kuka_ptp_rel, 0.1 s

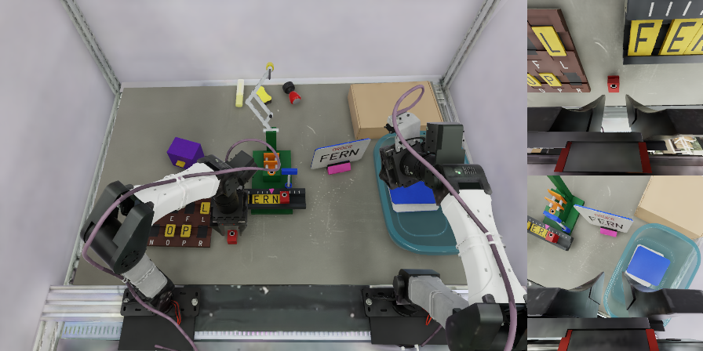R joints -1 59 57 -45 -18 -19, 272 -265 200, 64 31 -71, 44 -90 0, 39. L joints -40 93 59 -55 0 -40, 179 130 54, 1 -1 -100, 0 -100 1, 43. Camera -167 8 959, 49 4 -87, 1 -100 -4

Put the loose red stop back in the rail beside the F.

R: GRIP(39.9)
L: PTP_REL {A1 -0.14, A2 0.07, A3 -0.33, A4 0.36, A5 0.00, A6 -0.14}
L: GRIP(43.6)
